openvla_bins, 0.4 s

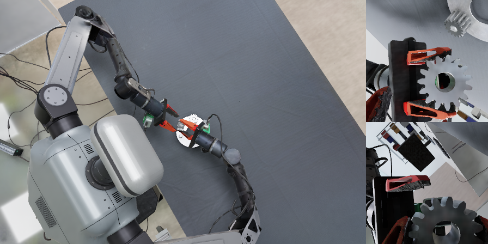R -8 16 1091, -83 -51 24, -25 71 65, 42. L -30 0 1076, 70 50 50, 5 -74 67, 69. Camera 1231, 0 -11 -99

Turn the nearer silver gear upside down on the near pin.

128 128 128 128 128 128 0 118 119 120 128 128 127 207
